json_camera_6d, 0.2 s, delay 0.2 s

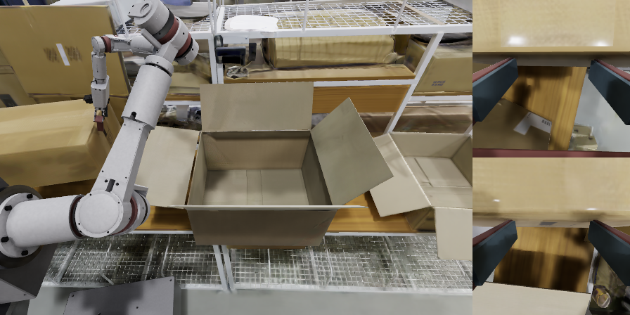R -520 -135 949, -33 64 69, -16 -76 63, 74. L -1000 -73 907, 37 55 75, 16 76 -63, 73. Base. Head 18 45. Camera 981, -3 -71 -70
{"right": {"position": [-0.520, -0.135, 0.949], "rotation": [-0.929, -0.103, -0.355, -0.157, -0.760, 0.631], "gripper": 0.074}, "left": {"position": [-1.000, -0.073, 0.907], "rotation": [0.916, -0.353, -0.191, 0.159, 0.757, -0.634], "gripper": 0.073}, "base": [0.000, 0.000, 0.000], "head": [0.321, 0.793]}

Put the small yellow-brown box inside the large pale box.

{"right": {"position": [-0.512, -0.148, 0.933], "rotation": [-0.930, -0.103, -0.353, -0.156, -0.758, 0.633], "gripper": 0.073}, "left": {"position": [-0.992, -0.086, 0.891], "rotation": [0.916, -0.353, -0.190, 0.159, 0.755, -0.636], "gripper": 0.073}, "base": [0.000, 0.000, 0.000], "head": [0.320, 0.794]}
